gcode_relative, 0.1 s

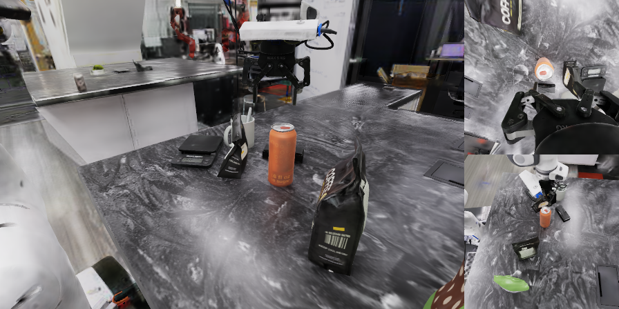R 530 -42 211, 2 3 -100, -44 90 2, 88. Camera 21 -360 377, 66 60 -45, 66 -75 -3

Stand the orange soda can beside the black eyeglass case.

G91 G1 X0.0 Y-1.9 Z-3.5 A0.0 B0.1 C-0.1 S87.5
